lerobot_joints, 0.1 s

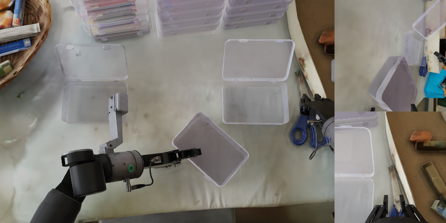R joints -22 61 -16 -111 71 24 -30, 381 -335 66, 62 0 -79, 0 -100 0, 21. L joints 19 17 24 -107 -88 49 26, 242 -37 49, 17 -77 -62, 14 -60 79, 69. Camera 151 5 889, 23 0 -97, 1 -100 0
{"right_j1.pos": -21.8, "right_j2.pos": 61.0, "right_j3.pos": -15.7, "right_j4.pos": -111.4, "right_j5.pos": 70.7, "right_j6.pos": 24.1, "right_j7.pos": -29.7, "right_grip.pos": 29, "left_j1.pos": 18.5, "left_j2.pos": 17.4, "left_j3.pos": 24.2, "left_j4.pos": -106.9, "left_j5.pos": -88.3, "left_j6.pos": 48.9, "left_j7.pos": 25.6, "left_grip.pos": 98}

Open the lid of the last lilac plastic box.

{"right_j1.pos": -21.8, "right_j2.pos": 61.0, "right_j3.pos": -15.7, "right_j4.pos": -111.4, "right_j5.pos": 70.7, "right_j6.pos": 24.1, "right_j7.pos": -29.7, "right_grip.pos": 31, "left_j1.pos": 16.6, "left_j2.pos": 15.9, "left_j3.pos": 24.9, "left_j4.pos": -105.4, "left_j5.pos": -88.3, "left_j6.pos": 48.9, "left_j7.pos": 26.6, "left_grip.pos": 100}
